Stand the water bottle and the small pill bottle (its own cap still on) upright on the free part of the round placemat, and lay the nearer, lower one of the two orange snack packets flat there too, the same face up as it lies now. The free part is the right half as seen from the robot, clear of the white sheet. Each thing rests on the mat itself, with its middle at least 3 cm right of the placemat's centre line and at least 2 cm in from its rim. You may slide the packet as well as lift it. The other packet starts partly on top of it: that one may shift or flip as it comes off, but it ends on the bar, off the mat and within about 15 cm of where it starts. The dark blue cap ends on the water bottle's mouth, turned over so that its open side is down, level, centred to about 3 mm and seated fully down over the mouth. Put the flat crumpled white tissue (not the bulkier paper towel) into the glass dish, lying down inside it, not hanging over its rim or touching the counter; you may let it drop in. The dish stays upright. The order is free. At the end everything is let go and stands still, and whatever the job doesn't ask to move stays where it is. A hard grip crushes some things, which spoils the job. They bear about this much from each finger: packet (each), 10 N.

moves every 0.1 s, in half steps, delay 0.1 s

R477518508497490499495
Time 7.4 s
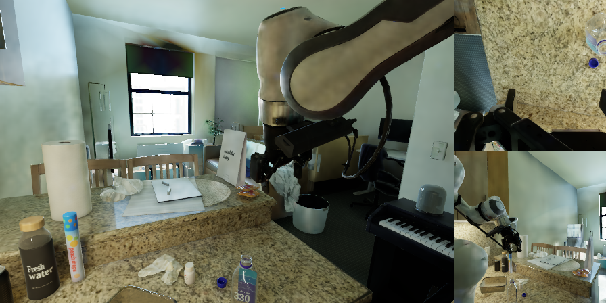C511 R534545376515593532412528462089e608450275

R452534515495478498495
R440544518494472496500
R428552524493466494495
R419552530493464494495
R414552533491462495500
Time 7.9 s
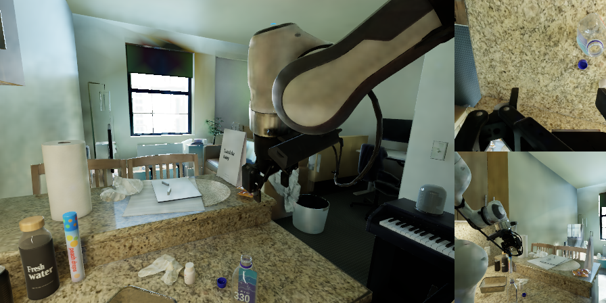C511 R527551377512594532418527450081e603447282

R411554536490462493494
R410556539490462493494
R410556539490462493500
R408556540491460495495
R408556540489460496495
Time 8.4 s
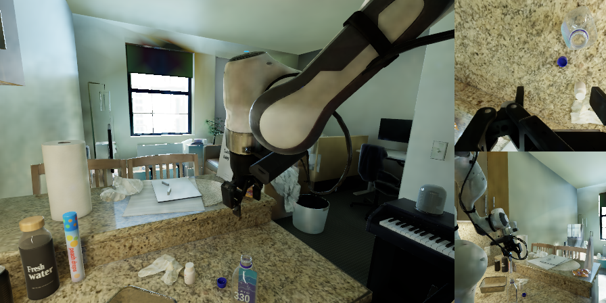C511 R513562381508595530432527432072e593443300

R408556540489460496500
R408558540491460495495
R406558540491460495495
R406558539491462495500
R404558539490462498494
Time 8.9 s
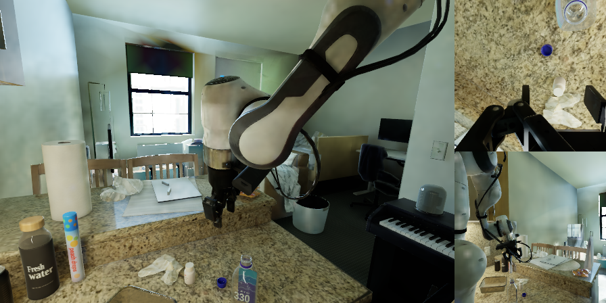C511 R499572386504596527451525416062e583445319

R404558539490462498494
R404558539490460498500
R404560539490460498495
R403560538492460497495
R402560536492460497500
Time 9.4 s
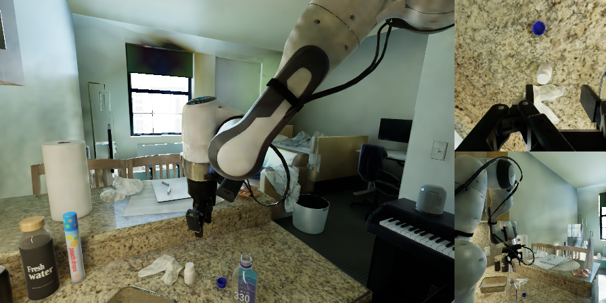C511 R485582391501598522472521406053e574453337

R404560535492460497495
R406560539493460494495
R409560541493462494500
R410560543495462494494
R410560543495462494494
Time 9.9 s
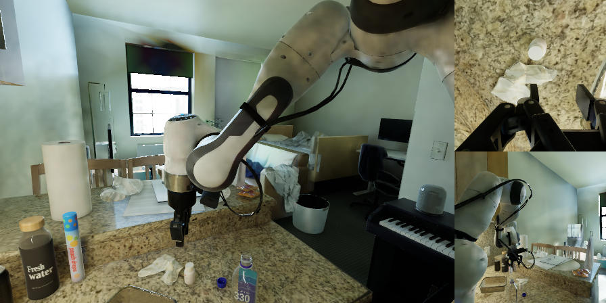C511 R469593395497599516496516401045e565464352

R413560542495462494500
R412560542495462494500
R413560542495462494500
R423552539498468495500
R431546536498472495493
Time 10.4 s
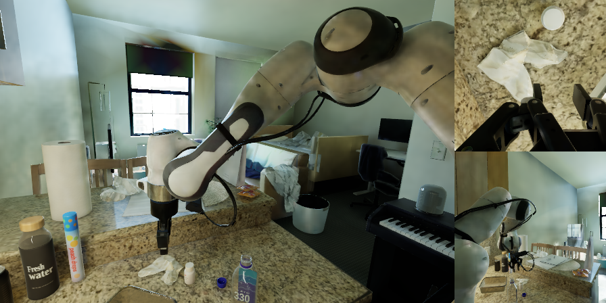C511 R456603399496599510518511402040e557479361

R440538532498476495493
R447530528498478496495
R454524525498482496500
R468514521500486496500
R473512519500488496500
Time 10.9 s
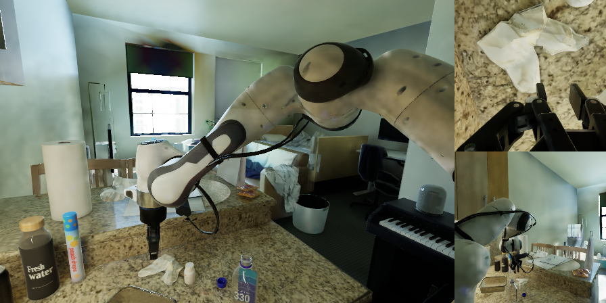C511 R447610402496600507531508405033e551491364

R477508517501490497500
R476508515501490497500
R478508514501490497500
R478510514500490496500
R478510514500490496500
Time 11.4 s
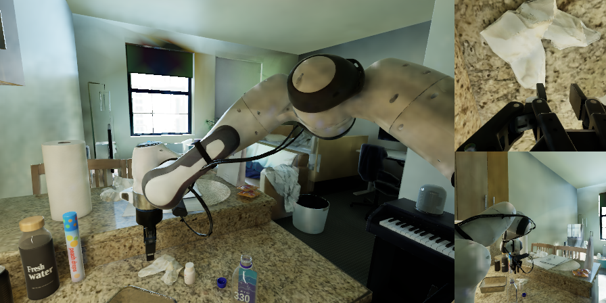C511 R444612404496600507536507407033e549495365

R482506515501492497500
R486504513501494497500
R492500510
R493498510
R495498509
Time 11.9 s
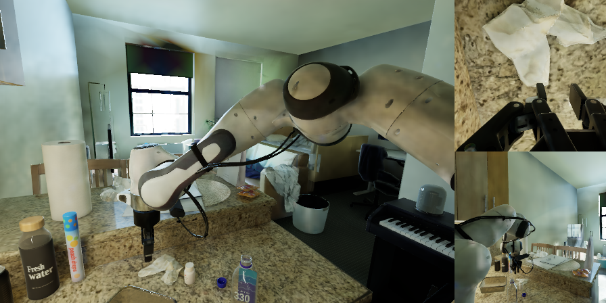C511 R442614404496600506538507408033e547498365

R495496509
R496498506
R497500503
hold
hold
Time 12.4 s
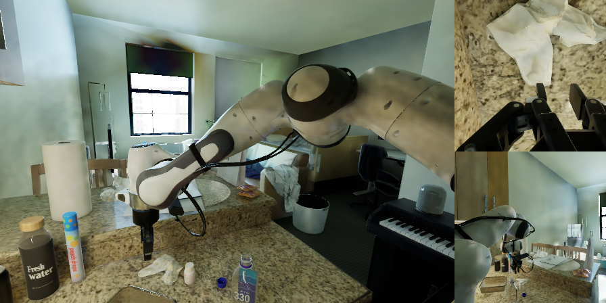C511 R441613405498600507539507408033e546499365

hold
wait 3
R502524504
R501548506
R501548506
R497556508
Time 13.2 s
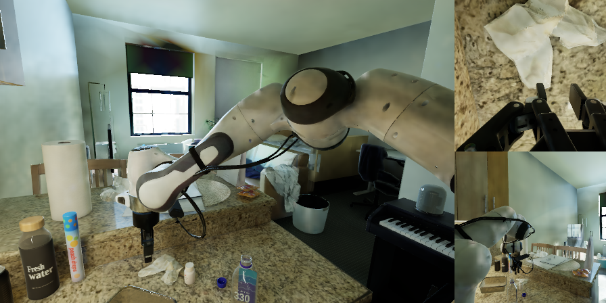C511 R442616405498600506540506408033e546501365

R493554510
R490550511
R489538509
R489532509
R489528509502498505500
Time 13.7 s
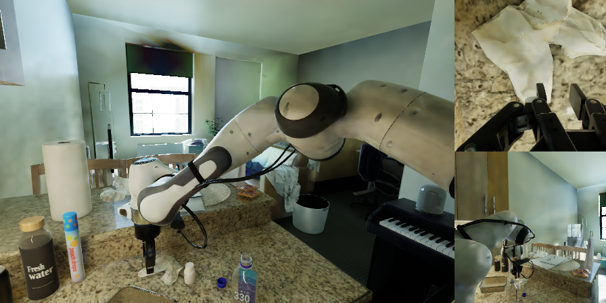C511 R443625405500600505540505408033e545507365

R489524509502498505500
R491524509
R492520510
R491520509
R491520509
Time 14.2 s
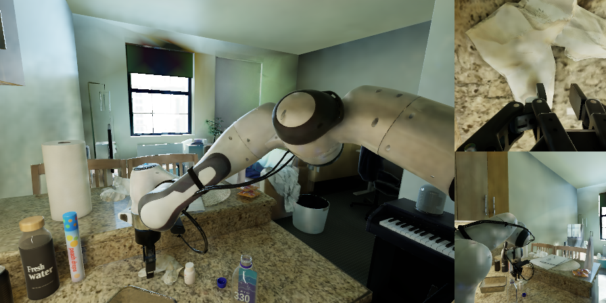C511 R442629405499600505540505409033e544510366

R491520509
R493518508
R494516507
R494516507
R494516507
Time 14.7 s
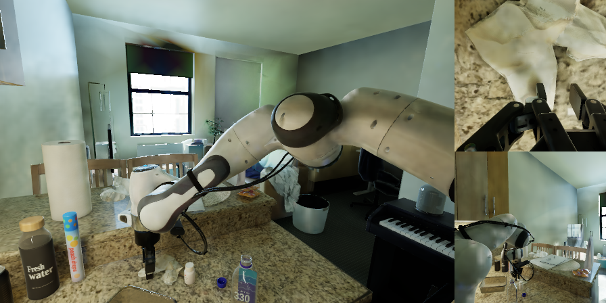C511 R442630406499600505540505409033e543511365

R496516506
R496516506
R497514503503500503468
R499512503501500502468
R501510502500500500471
R506512499500500500480
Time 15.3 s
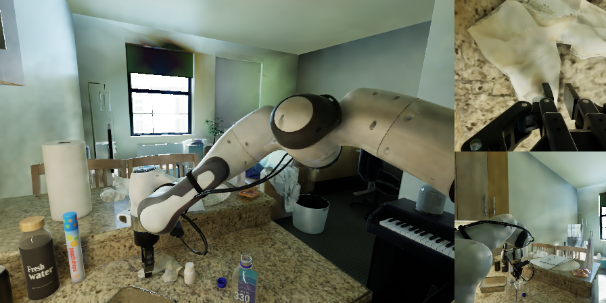C511 R440630406497600506540507409016e543512365

R507514497499500498489
R508512499
R507512497
R507512497
R507512497
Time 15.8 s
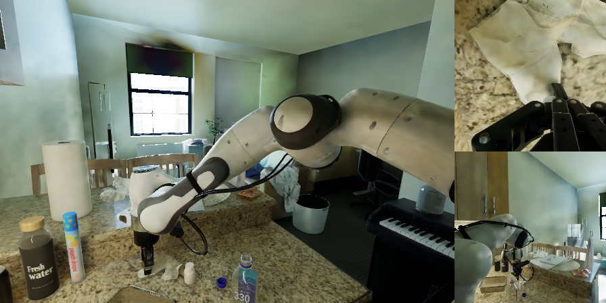C511 R440630407496600507541507409000e543512365

R507512497
R507512497
R507512497
R507512497
R507512497
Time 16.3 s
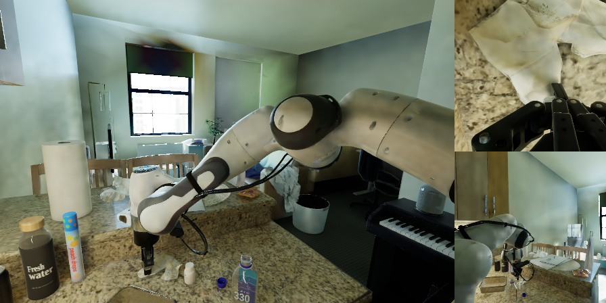C511 R440630407496600507541507409000e543512365

R507512497
R507512497
R507512497
R507512497
R507512497
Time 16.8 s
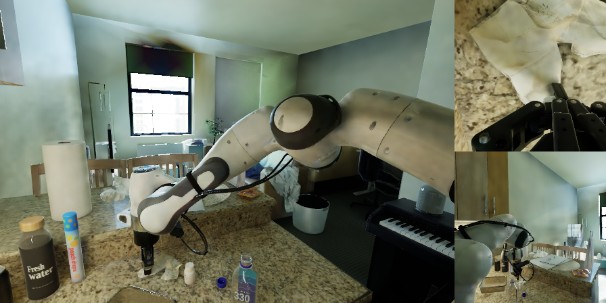C511 R440630407496600507541507409000e543512365

R507512497
R507512497
R507512497
R507512497
R507512497
R507512497
R507512497
R507512497
R507512497
R507512497
R507512497
R507512497
R507512497
R507512497
R507512497
R508500499499500498514
R506490499498498496507
R506488504496494495523
R506486508493490494515
R502486510491488495536
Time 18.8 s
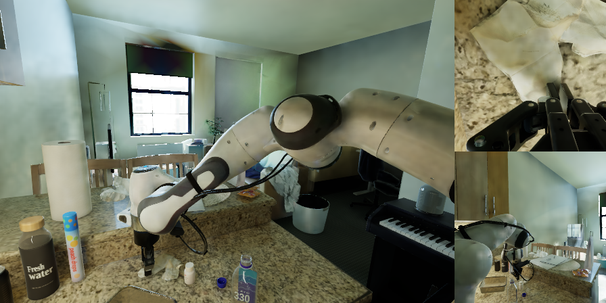C511 R441630407497600507543507410015e543512365

R498486510489488494526
R494486505487488495536
R491486504488488497527
R489484501488490497529
R488484499488492499520
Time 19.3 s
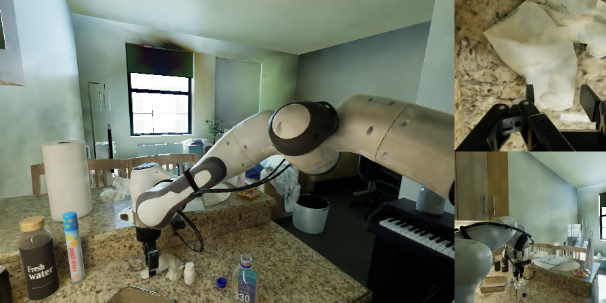C511 R441630410500600504551503414059e542516365

R489484496490496498511
R490484493491498500500
R491484491492500501500
R491482489492500501500
R493482490494502501500
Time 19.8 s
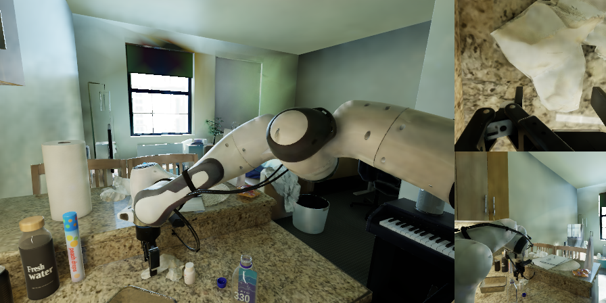C511 R441631411501600503554502416074e542519365

R493480490494502501500
R496484491
R498488495
R501492497
R504496498
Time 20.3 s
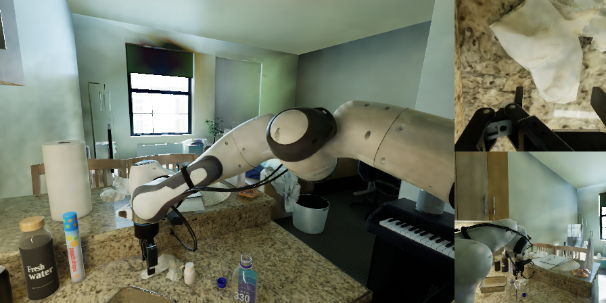C511 R440629410501600500553500415074e541519365

R504498500
R504498500
R504498500
R504498500
R504498500
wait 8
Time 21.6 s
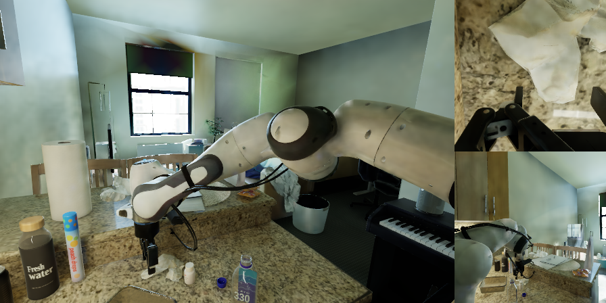C511 R440628410501600500553499415074e542518365

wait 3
R499508503
R501514502
R502520504
R502522504
R500526504
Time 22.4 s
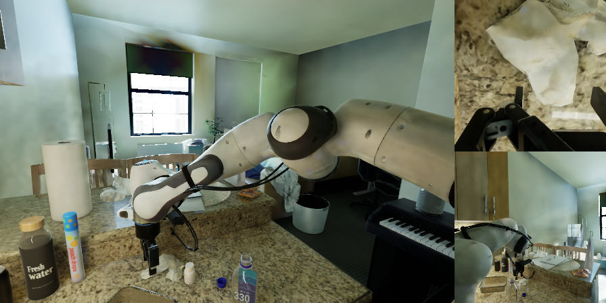C511 R441629410502600500553499415074e542518365

R495528504
R493528503
R490524502
R486520504
R486516504
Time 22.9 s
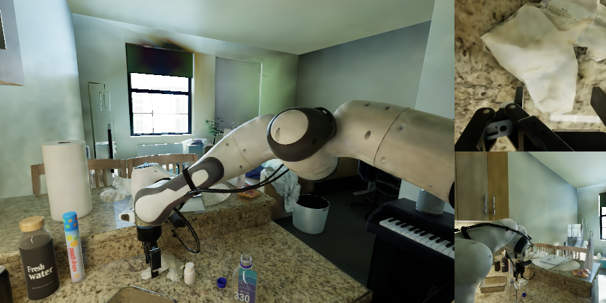C511 R443631410503600499553498415074e542519365

R485514507
R485514507
R485514507
R487512506500500504470
R489510505501500502470
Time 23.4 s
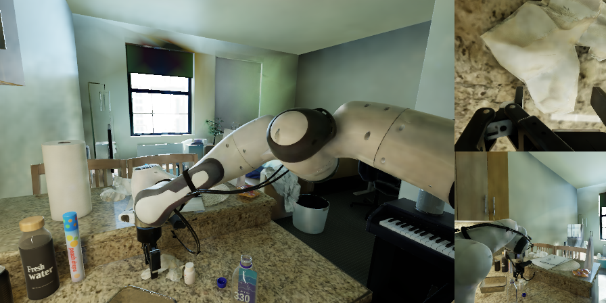C511 R442632410502600499553498415073e542519365

R492504506501500502473
R495506502500498500482
R497510499500498500492
R501514497
R501512497
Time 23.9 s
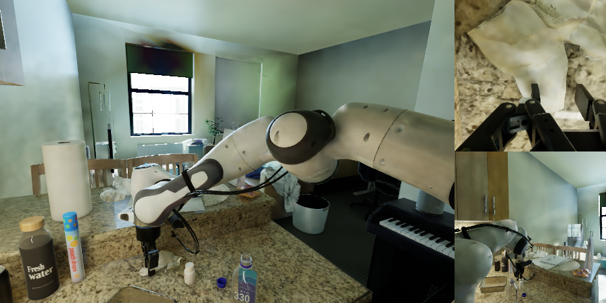C511 R441631411500600500553500415044e542520365

R503512497
R503512497
R503512497
R503512497
R503512497
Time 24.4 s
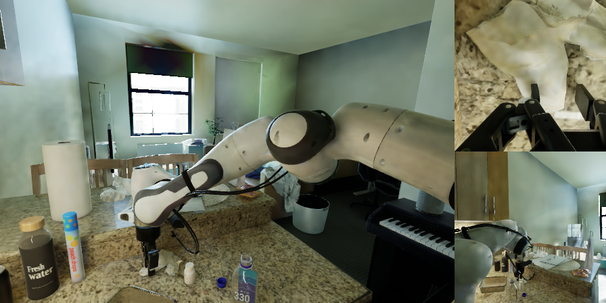C511 R441631411500600500553500415045e542520365

R503512497499500498476
R503512497499500498476
R504512498499500498479
R506516499499500498488
R509516500
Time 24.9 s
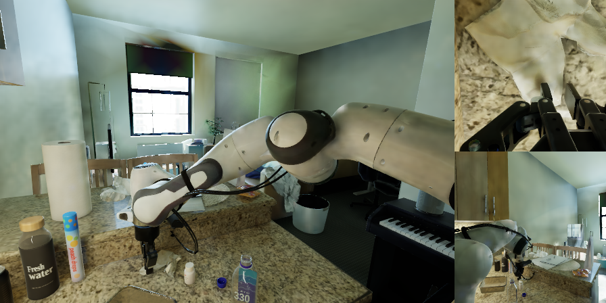C511 R440631411500600500553500415022e541520364

R511516499
R511516499
R511516499
R511516499
R511516499
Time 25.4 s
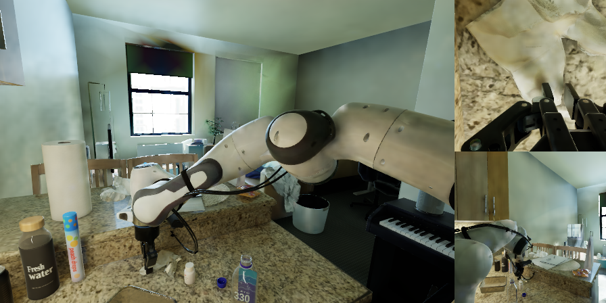C511 R440631411500600500553500415020e541520364

R511516499
R511516499
R511516499499500498480
R511516499499500498480
R511518499499500498483
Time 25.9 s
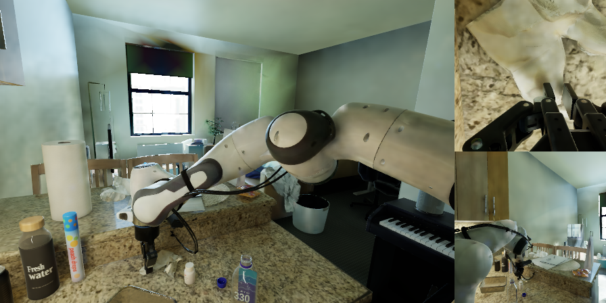C511 R439631411500600500553500415013e541520364

R512518497498500496491
R513520494
R513520494
R513520494
R513520494
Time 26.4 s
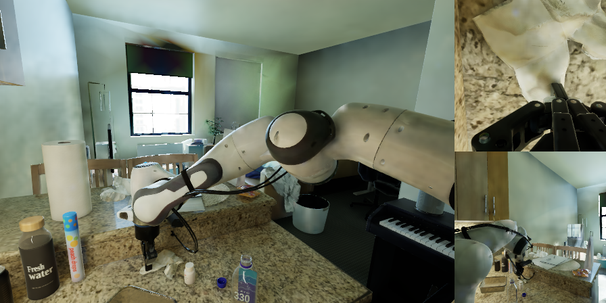C511 R439630411500600501553501415000e541520364

R513520494
R513520494
R513520494
R513520494
R513520494
R513520494
R513520494
R513520494
R513520494
R513520494
R513520494
R511508495497498497514
R511496495
R512494497497500497524
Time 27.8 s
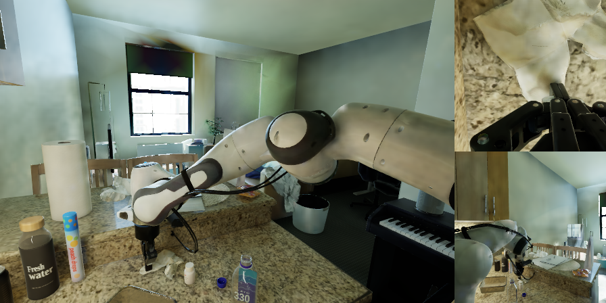C511 R439630411499600501553501415008e541520364

R511492499497500497515
R510492502497500497536
R508492503497500497529
R507492506497500497540
R505492506497500497535
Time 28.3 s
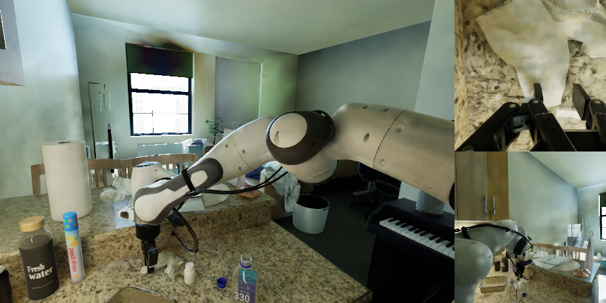C511 R440630412499600501553501415043e542520365

R506492504497498497527
R504492500497498497518
R505492496496500495509
R505492496
R504490494
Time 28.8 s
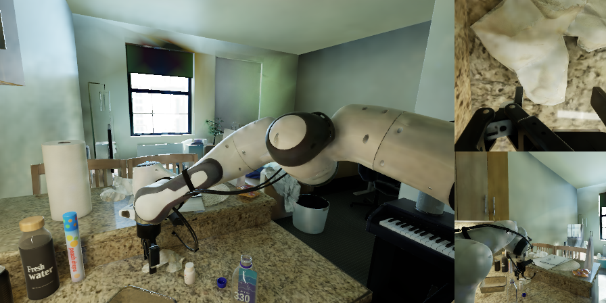C511 R440630414499600501553501415075e541521365

R501490493
R501492493
R500494496
R501496497
hold
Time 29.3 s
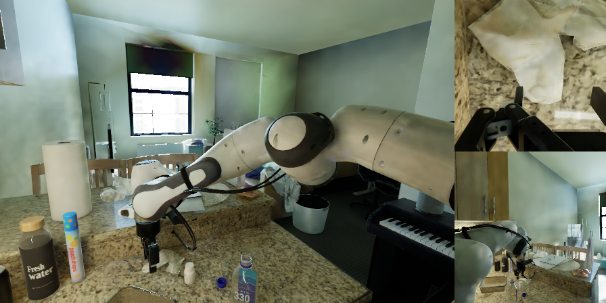C511 R440629413501600499553499415074e541521364

hold
hold
hold
hold
hold
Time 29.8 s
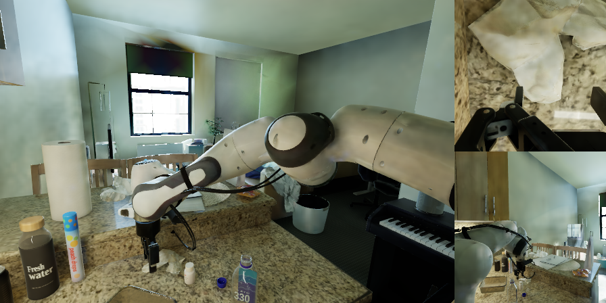C511 R440629413501600499553499415074e541521364

hold
hold
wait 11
R497502508500494500505
R495504513501488502505
R493504519501484502508
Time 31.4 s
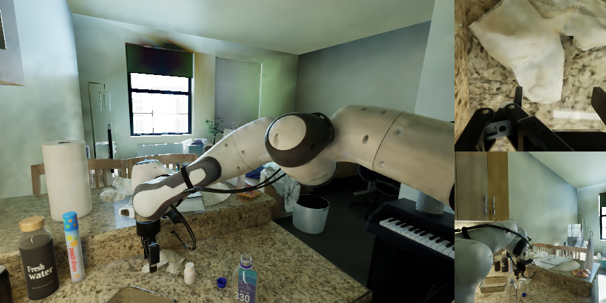C511 R440629413501600499554499416077e541522364

R491504524501486502500
R491504519500490500500
R491502515
R491502509
R489502505
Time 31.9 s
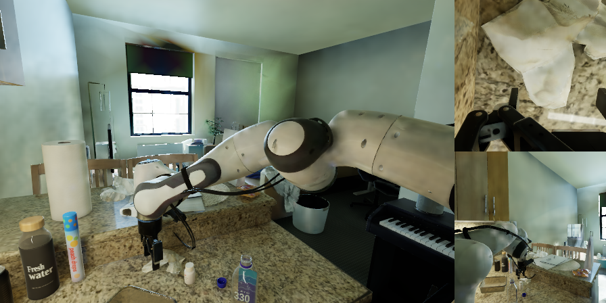C511 R440630416501600498560498420083e541524364

R490508502
R492514501
R492518501
R495520502
R496520506
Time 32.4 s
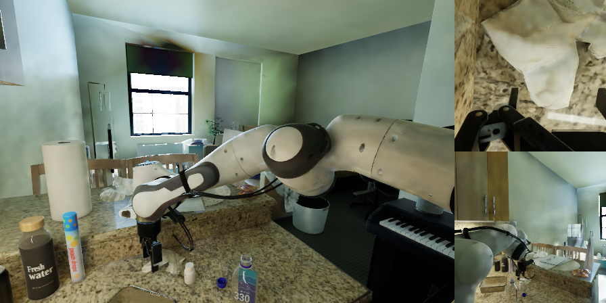C511 R439632415501600498561498421083e540527363

R496520506
R496516506
R496510506
R496504506
R498500505
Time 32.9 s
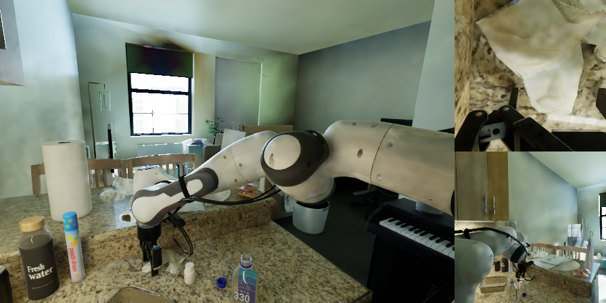C511 R439635415500600498561498421083e539530362

R498500505
R498500505504500498487
R500502504504500498487
R500502504504500498490
R503508503
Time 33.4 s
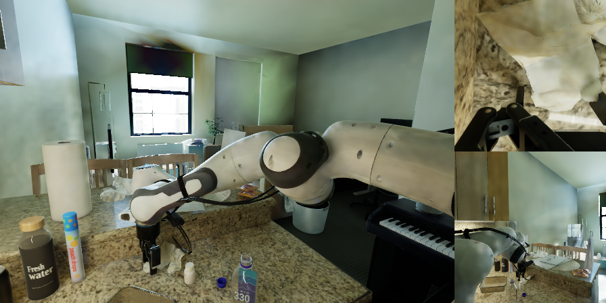C511 R438634416500600499561499421071e539531361

R505510502
R505508502
R505508502
R505508502
R505508502
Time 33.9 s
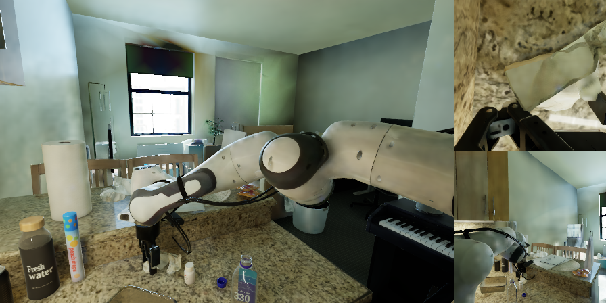C511 R438634416501600499561499421071e538531361

R505508502
R505508502
R505508502500502500488
R505508502500502500488
R503508503500500500490
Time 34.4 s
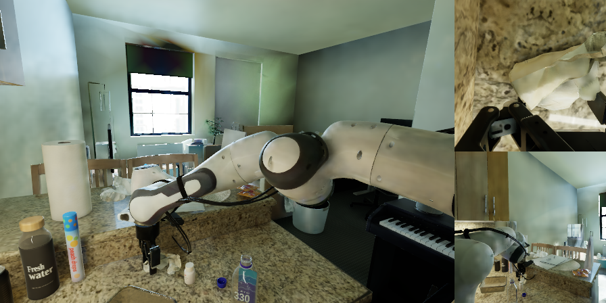C511 R438634416501600499561499421068e538531361

R505510502500500500490
R505510502500500500490
R505510502
R505510502
R505510502
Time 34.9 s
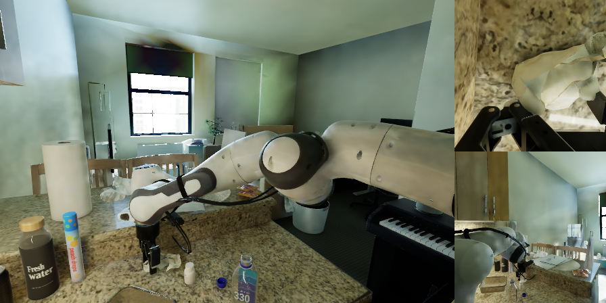C511 R438633416501600499561499420068e538531361

R504510500
R504510500
R504510500
R504510500
R504510500
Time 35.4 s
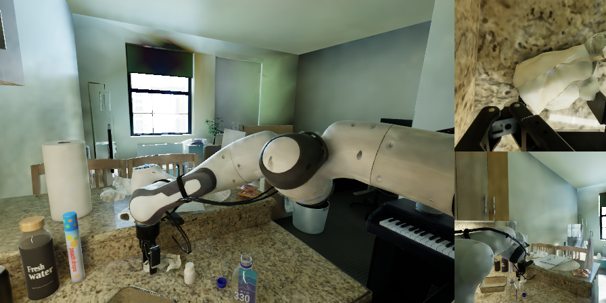C511 R438633416501600499561499420068e538531361

R504510500
R504510500
R504510500
R504510500
R504510500
R504510500
R504510500
R504510500
R504510500
R504510500
R504510500
R504510500
R504510500
R504510500
R504510500
R504510500
R504510500
R504510500
R504510500
R504510500
R504510500
R504510500
R504510500
R504510500
R504510500
R504510500
R504510500
R504510500
R504510500
R504510500
R504510500
R504510500
R504510500
R504510500
R504510500
R504510500
R504510500
R504510500
R504510500
R504510500
R503502497
R503492492
R502478486
R503464477
R501440458
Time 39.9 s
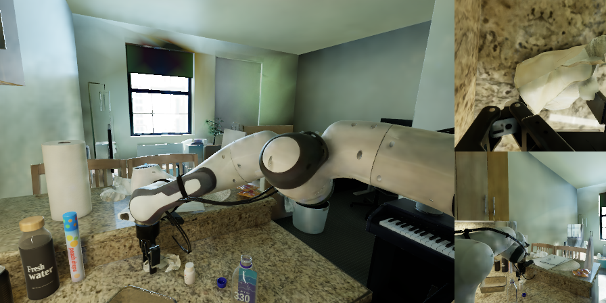C511 R438633416501600499561499421066e539530361

R501420445500502500460
R505406429500510500460
R511402418500516500460
R518404413499530498460
R525406414499542498464
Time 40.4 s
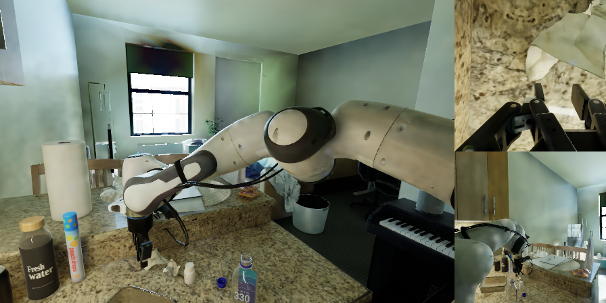C511 R435622408500600500558500419032e540517362

R527414420499550498473
R529422423500554500482
R531428429502556499491
R532432430502556499500
R533438432502558499500
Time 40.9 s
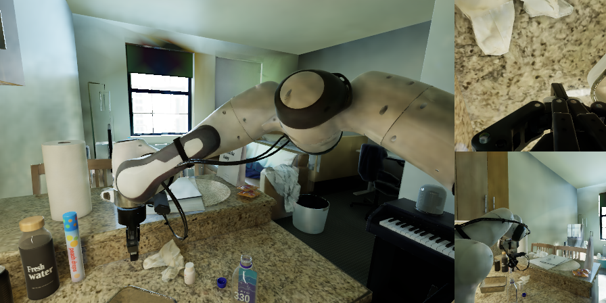C511 R435609395501600498532498405000e542501360

R533442432504558498500
R532448430504558498500
R530452427505558498500
R531460424505558498500
R532464422506558499500
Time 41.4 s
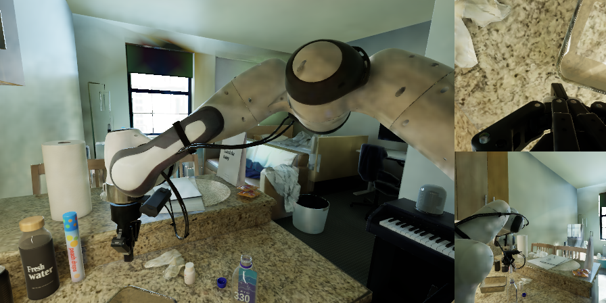C511 R436602384501600497497497400000e544491356

R534472421506556499500
R536476420506558499500
R536484420505556498500
R535490423504554498500
R532510430504550498500
